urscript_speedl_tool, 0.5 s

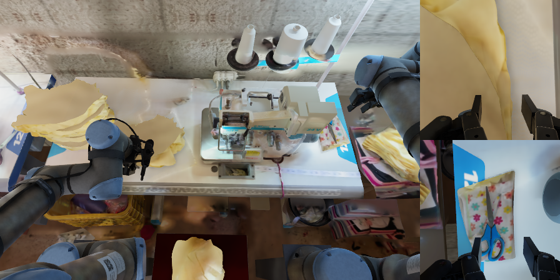R 526 714 491, -16 99 1, -99 -16 -2, 48. L -255 842 344, 3 98 17, -14 17 -98, 46. Camera 866, 1 89 45, 100 -1 0

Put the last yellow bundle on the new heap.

speedl(in_tool([0.000, 0.000, 0.000, 0.00, 0.00, 0.00]), a=5) # right
rq_move(115) # right
speedl(in_tool([0.000, 0.002, 0.008, 0.00, 0.00, 0.00]), a=5) # left
rq_move(254) # left
